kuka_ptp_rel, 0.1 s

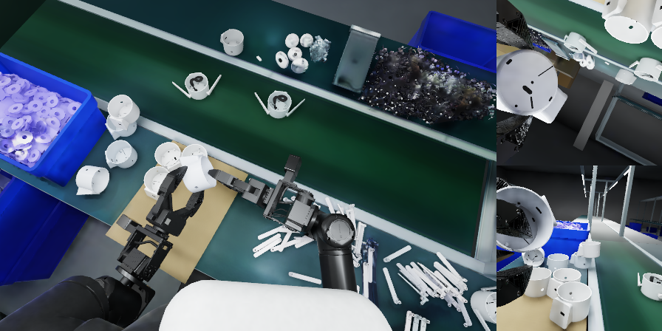R joints -9 -3 24 -95 -94 60 -18, 339 198 201, 13 95 -28, 8 -29 -95, 37. L joints 57 8 8 -132 125 12 -11, 317 241 228, 99 -11 -9, 12 41 90, 82. Camera 174 39 897, 30 11 -95, 34 -94 0

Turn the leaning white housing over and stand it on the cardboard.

R: PTP_REL {A1 -0.06, A2 0.12, A3 0.20, A4 0.07, A5 0.27, A6 -0.11, A7 0.02}
R: GRIP(31.2)
L: GRIP(68.3)
